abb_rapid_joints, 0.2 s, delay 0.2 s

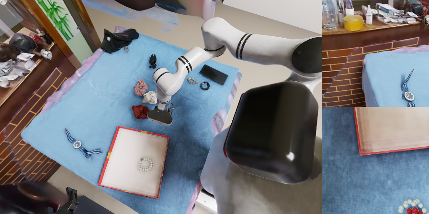R joints 59 95 -141 -79 -114 -78 143, 308 -128 27, 0 0 -100, 99 17 0, 45. L joints -11 -113 45 114 130 89 -151, 427 332 231, 79 -20 -57, -24 -97 1, 64. Camera 198 121 756, 18 -36 -92, -89 -46 0
T_ROB_R: MoveAbsJ [58.8,95.0,-140.6,-78.9,-113.7,-77.7,142.9], vmax, fine, tool0;
T_ROB_R: g_MoveTo 44.9;
T_ROB_L: MoveAbsJ [-10.6,-113.1,45.0,113.9,130.5,89.1,-151.2], vmax, fine, tool0;
T_ROB_L: g_MoveTo 64.2;

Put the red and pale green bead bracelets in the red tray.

T_ROB_R: MoveAbsJ [58.2,96.0,-141.3,-77.5,-114.4,-76.6,142.3], vmax, fine, tool0;
T_ROB_R: g_MoveTo 43.7;
